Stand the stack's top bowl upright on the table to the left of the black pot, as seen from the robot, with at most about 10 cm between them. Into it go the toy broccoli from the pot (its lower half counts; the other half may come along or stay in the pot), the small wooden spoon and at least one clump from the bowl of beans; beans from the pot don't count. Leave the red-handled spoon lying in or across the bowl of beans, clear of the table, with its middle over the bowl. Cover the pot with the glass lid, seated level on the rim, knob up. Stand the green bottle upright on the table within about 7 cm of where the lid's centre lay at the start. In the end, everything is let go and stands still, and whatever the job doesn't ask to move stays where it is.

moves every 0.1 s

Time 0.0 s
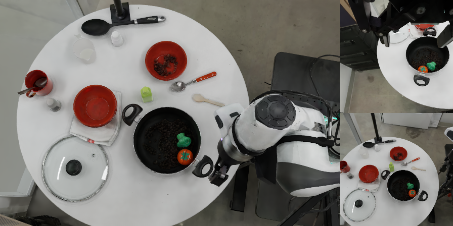C578 R533750269481596480466474410088e661655288

R490509506501496500500
R479518511502492500500
R472524516503490500500
R465529520503489499500
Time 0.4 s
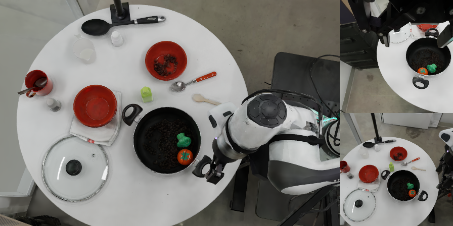C578 R530755271482596480471476407088e655654288

R460530521503488499500
R458530522504487499500
R456530522504486499500
R456530522504486499500
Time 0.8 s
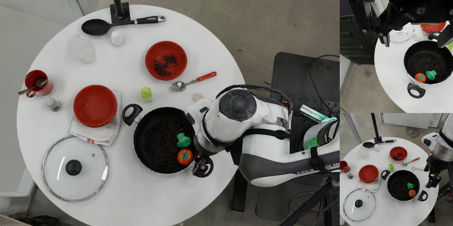C578 R521764276485597481483479404088e639652289

R456529523504486499500
R456530523504486499500
R456530524504486499500
R456530523504486499500
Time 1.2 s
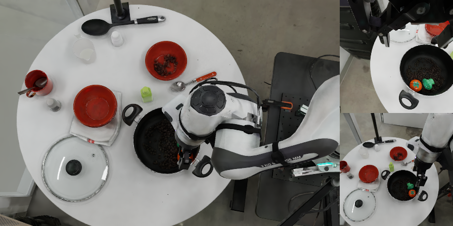C578 R511773282489598483495482402088e622653291

R456530524504486500500
R456530524504486500500
R456530524504487500500
R456530524504487500500
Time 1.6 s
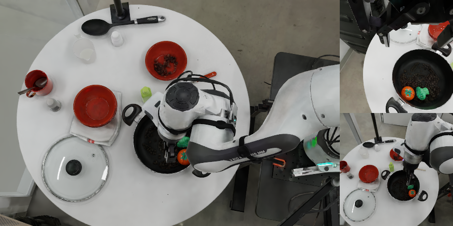C578 R500782288492598484508485401088e607656292

R456531524504486500500
R456531524504486500500
R456531524504486500500
R456531524504486500500
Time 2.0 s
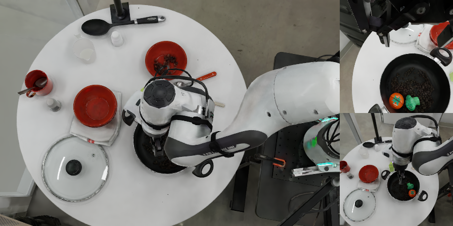C578 R490791293494599487520488403088e594663294

R456530524504486500500
R457530524504486500500
R457530524504486500500
R458530524504486499500
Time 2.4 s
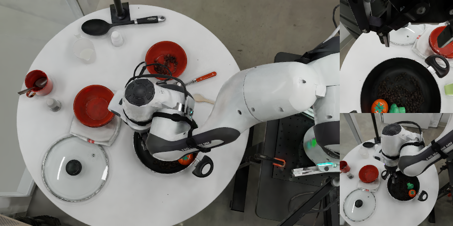C578 R480800299495599490533492406088e582671296

R458530524504486499500
R458530524504486498500
R459530523503486498500
R459530524503486498500
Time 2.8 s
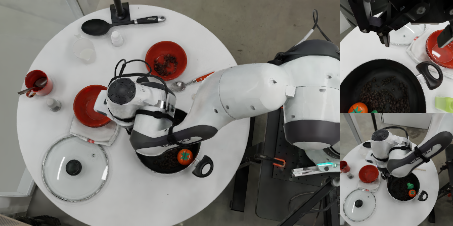C578 R469809305496600493544495411088e572682298

R459530524504486498500
R459530524504486498500
R460529523504486498500
R462527521503487498500
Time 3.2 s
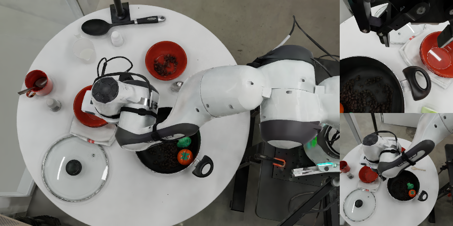C578 R460818310498600496555497417088e564694300

R466524520503489498500
R470520518502491499500
R475515515502492499500
R481513512502493499500
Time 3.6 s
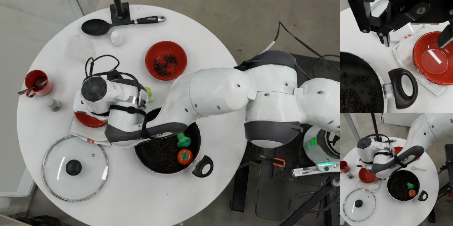C578 R453825314499600497562499422088e559705302

R486511509502494499500
R490510507502495499500
R492509506502495499500
R494508506501495499500
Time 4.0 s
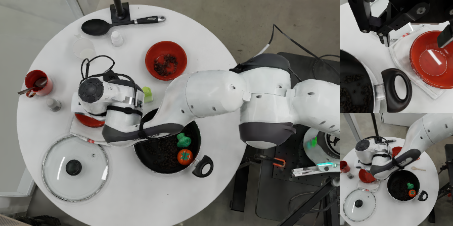C578 R450828315499600499565500424088e558710302

R494507506501495499500
R494507505501495499500
R495504505501496498500
R496502505501497498500
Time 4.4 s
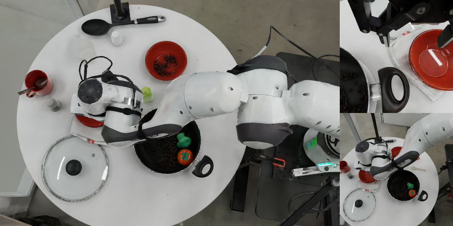C578 R450831315499600499567500426088e557713302

R497499504
R497498504
R498498504
R498498504
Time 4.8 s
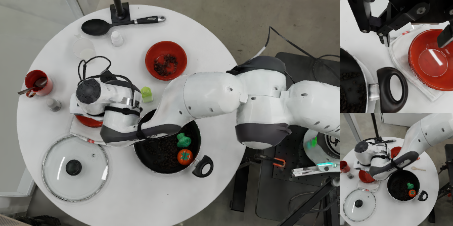C578 R449831316500600499568499426088e557714302

R499498503
R499499502
hold
hold
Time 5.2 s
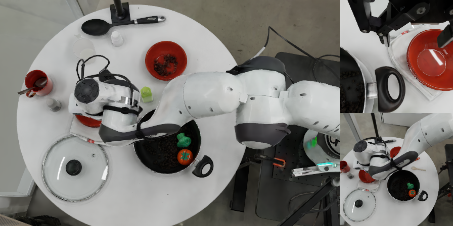C578 R449830317501600500568499427088e557715302

hold
hold
hold
hold
R501511499500500501460
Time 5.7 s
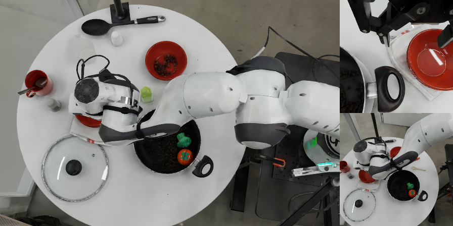C578 R449831317501600500568499427086e556715302

R501520499500500501460
R500527499500500501460
R498527499500500502460
R495524500500500502466
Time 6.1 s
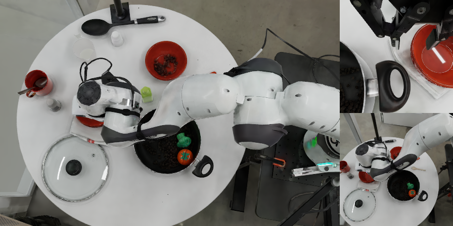C578 R451837316503600500569498427049e556718303

R493517500500500503476
R492513500500500503486
R492510500500500503500
R492510500500500503500
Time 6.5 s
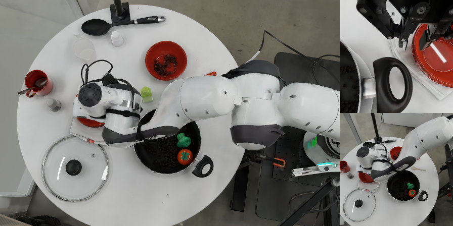C578 R451841316503600500568498427030e555722303

R493511500500500503500
R494511500500500503500
R494510500500500503500
R493507500500500503500
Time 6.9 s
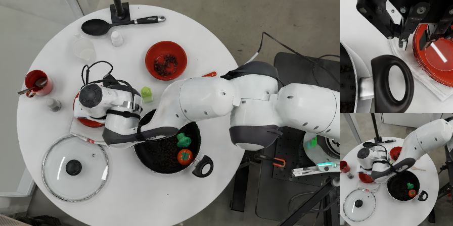C578 R451844316503600500568498427030e555724303

R493505500500500503500
R493503500500500503500
R494502500500500503500
R494501500
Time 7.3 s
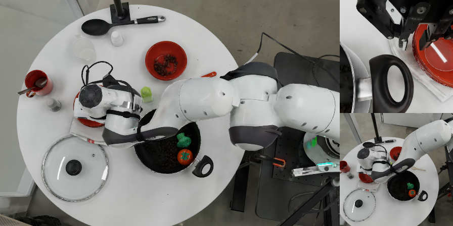C578 R450845316503600500568498427030e555725303

R495501500
R496501500
R498501500
R499501500500500501470
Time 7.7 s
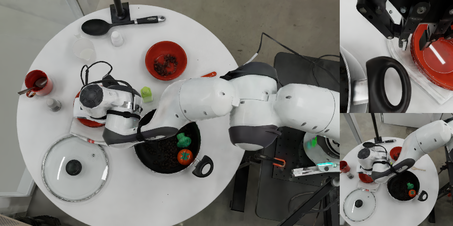C578 R449845316500600500568499427028e555726303

R500500500500500500470
R501500499500500500474
R501500499500500500484
R501500500500500500494
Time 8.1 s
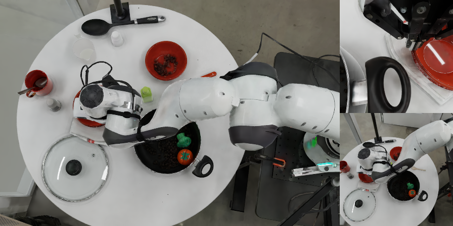C578 R449845316500600500568500427004e555726303

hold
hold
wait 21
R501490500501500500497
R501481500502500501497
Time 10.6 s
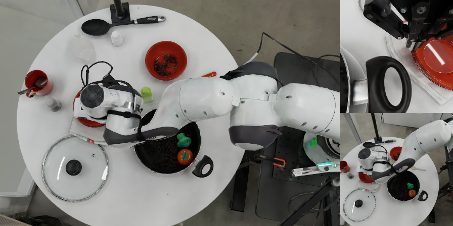C578 R449845316500600500569500427004e555724303

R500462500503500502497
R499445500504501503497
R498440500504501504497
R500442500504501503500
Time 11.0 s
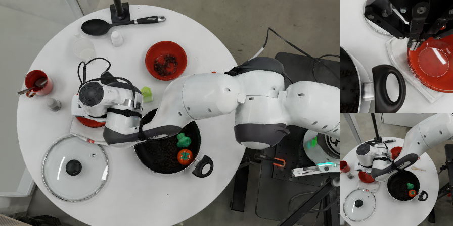C578 R448832316497600501569503428000e557715302

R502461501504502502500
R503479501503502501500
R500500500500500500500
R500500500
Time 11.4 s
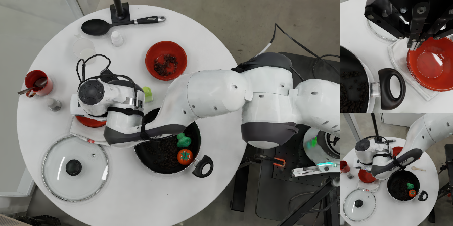C578 R450826315497600501570503428000e558708302

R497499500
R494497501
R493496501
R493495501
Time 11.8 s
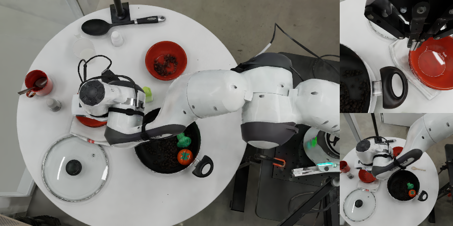C578 R451827315498600501570502428000e558708302

R491510502500501501530
R489522503499501500530
R487531503499502500527
R485532504499502500517
